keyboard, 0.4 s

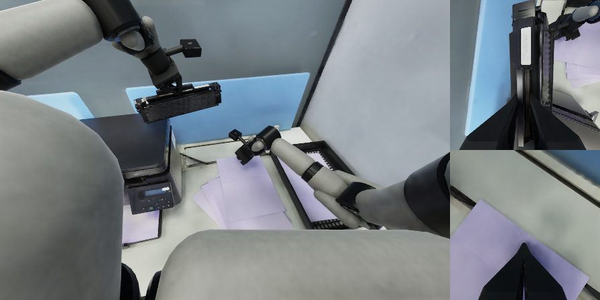R 63 559 488, -37 86 35, 68 0 73, 0. L -142 217 460, 21 88 42, 42 31 -85, 18. Base. Camera 577, 0 72 69, 100 0 0

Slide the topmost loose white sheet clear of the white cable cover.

R> d22 r69 s25 k1 q5 l2 z15 L> x18
